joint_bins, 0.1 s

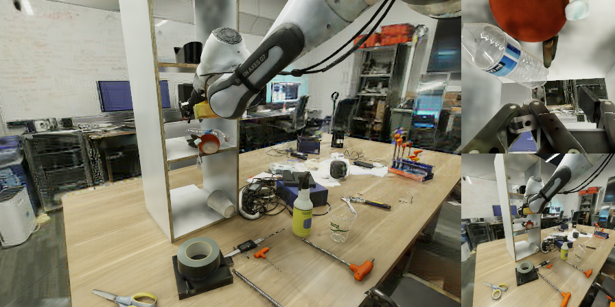R joints 9 20 -5 -101 -31 167 39, 808 75 434, 74 -9 -67, 12 99 0, 37. Camera 78 430 551, 78 -55 -29, -57 -82 -1

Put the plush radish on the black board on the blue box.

126 134 130 133 132 125 126 143
